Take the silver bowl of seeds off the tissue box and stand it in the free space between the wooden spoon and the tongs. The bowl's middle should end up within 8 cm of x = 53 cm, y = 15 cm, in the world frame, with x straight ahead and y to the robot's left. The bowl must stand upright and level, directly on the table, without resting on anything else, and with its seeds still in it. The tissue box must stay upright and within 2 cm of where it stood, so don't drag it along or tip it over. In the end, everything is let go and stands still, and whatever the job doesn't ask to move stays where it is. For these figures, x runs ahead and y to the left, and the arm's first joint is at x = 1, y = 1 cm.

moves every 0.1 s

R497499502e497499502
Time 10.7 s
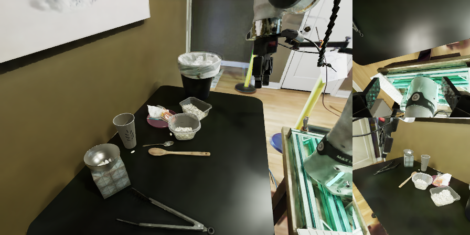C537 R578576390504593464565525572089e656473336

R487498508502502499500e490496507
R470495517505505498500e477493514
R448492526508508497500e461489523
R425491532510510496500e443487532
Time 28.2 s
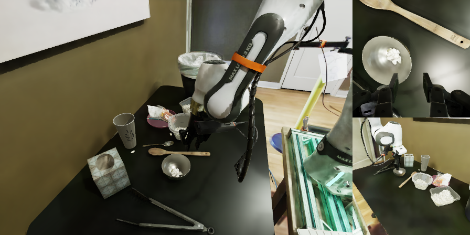C537 R513631369483598491591519536041e593480355

R501498500
hold
hold
hold
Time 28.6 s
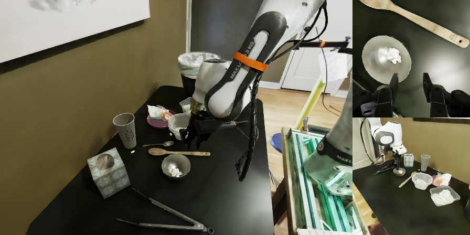C537 R514630369483598491591519536041e594479354

hold
hold
hold
hold
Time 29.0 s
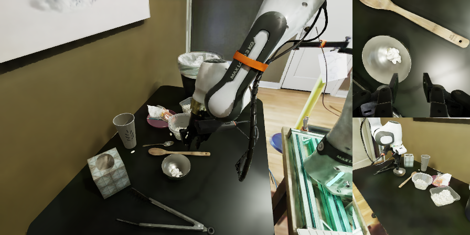C537 R514630369483598491591519536041e594479354

hold
hold
hold
hold
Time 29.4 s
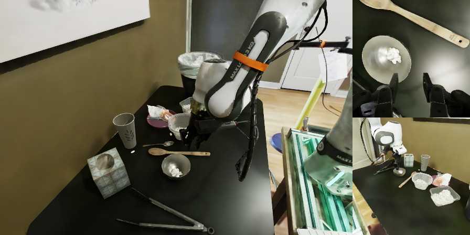C537 R514630369483598491591519536041e594479354

hold
hold
hold
hold
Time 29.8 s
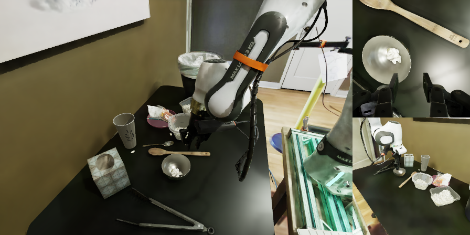C537 R514630369483598491591519536041e594479354

done
